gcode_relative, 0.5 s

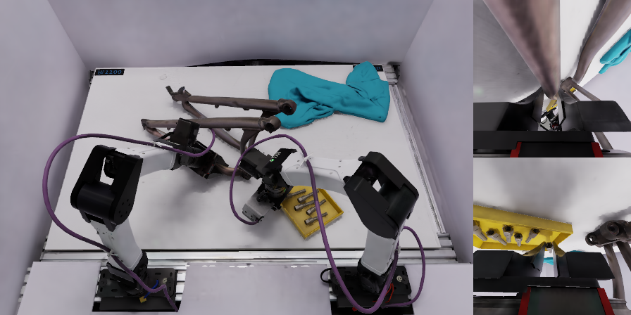R 270 -97 37, 22 -9 -97, 62 78 6, 18. L 335 89 28, 34 -44 -83, 66 -52 54, 28. Camera -176 24 953, 51 1 -86, 0 -100 -2

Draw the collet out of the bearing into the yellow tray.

T1 G91 G1 X0.8 Y1.2 Z0.2 A0.2 B-0.2 C0.1 S0.0
T2 G91 G1 X0.0 Y0.0 Z0.0 A0.0 B0.0 C0.0 S0.0
